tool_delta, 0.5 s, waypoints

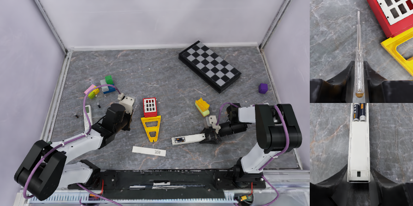R 178 937 345, -90 42 -9, -11 0 99, 29. L -150 905 434, 29 63 72, 92 2 -38, 13. Camera 955, -3 87 49, 100 3 0

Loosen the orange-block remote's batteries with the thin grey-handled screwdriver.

R496496501502498501481 L531565460487467479487
